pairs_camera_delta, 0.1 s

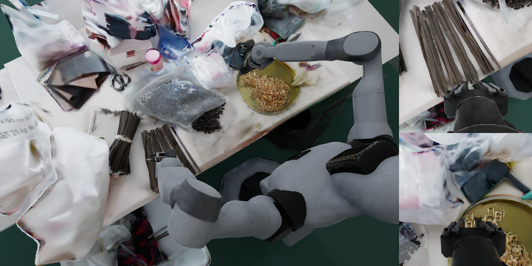R 242 -329 1284, -9 5 99, 88 -45 10, 28. L -108 204 1105, 0 24 97, 100 -4 1, 21. Camera 1218, 0 -23 -97

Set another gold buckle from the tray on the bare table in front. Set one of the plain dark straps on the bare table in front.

R: position x=+0 y=-2 z=-1 rotation rx=+0.3 ry=+0.1 rz=-0.1 grip=+1 | L: position x=+15 y=-66 z=+21 rotation rx=+0.0 ry=-2.7 rz=-11.1 grip=+1
